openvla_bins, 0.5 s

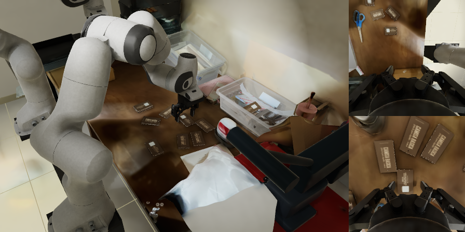R 50 6 1308, -2 77 64, -85 33 -42, 76. L -350 -324 1277, -2 77 64, -82 35 -45, 85. Camera 886, 0 -76 -65

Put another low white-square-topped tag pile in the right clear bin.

128 131 130 128 128 128 228 128 128 128 128 128 128 255
